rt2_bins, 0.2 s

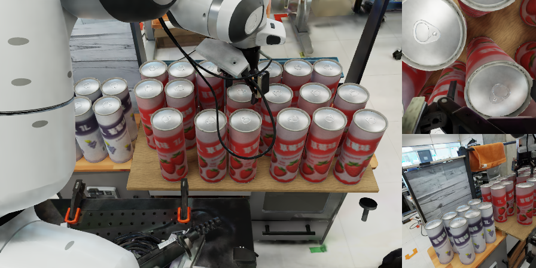R 572 -254 272, -2 1 -100, 70 72 -1, 88. Camera -131 -209 908, 66 6 -75, 5 -100 -4

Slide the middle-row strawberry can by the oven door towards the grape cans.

0 128 129 125 128 128 128 0
